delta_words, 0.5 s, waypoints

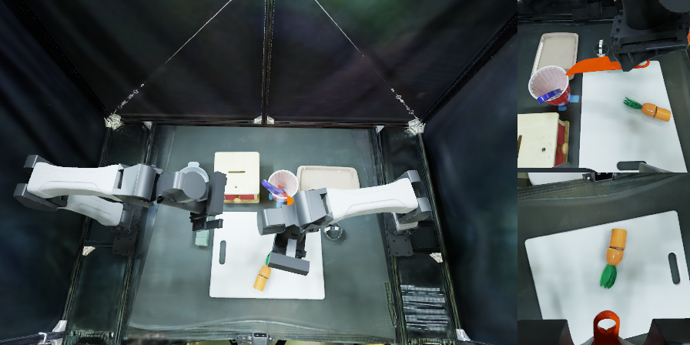R 78 852 154, -14 95 -29, -97 -7 22, 20. L -103 788 206, 71 70 -3, -5 1 -100, 74. Camera 1041, 0 93 38, 100 0 0

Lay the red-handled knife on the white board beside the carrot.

R right 42 down 115 near 77 tipaway 18 ccw 4 tipright 7 close 20 L right 0
